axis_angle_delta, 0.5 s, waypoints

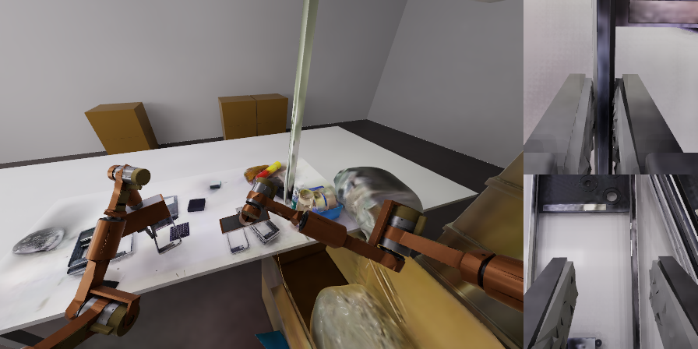R 806 84 108, 53 20 -82, 36 -93 0, 22. L 769 416 95, 0 1 -100, 61 -79 -1, 4. Base. Camera 368 1 648, 82 0 -57, 0 -100 0

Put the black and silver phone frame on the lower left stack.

right position: 0.9 -1.4 -2.0; gripper: 2.2
left position: 5.2 11.9 0.5; rotation: 0.05 -0.03 -1.00 6.6; gripper: 0.0
base: 0.0 0.0 -0.1
